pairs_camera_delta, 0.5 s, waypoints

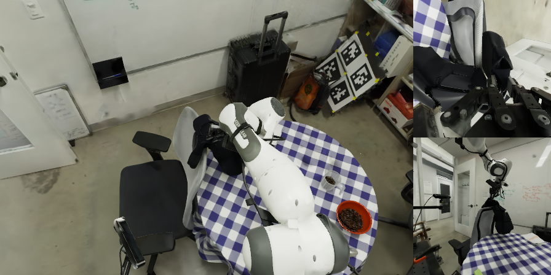R 19 2 1187, -59 29 75, -80 -30 -52, 23. Camera 1453, 0 -55 -84

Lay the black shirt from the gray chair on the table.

position x=+29 y=-41 z=-87 rotation rx=-0.4 ry=-0.2 rz=-0.1 grip=-23
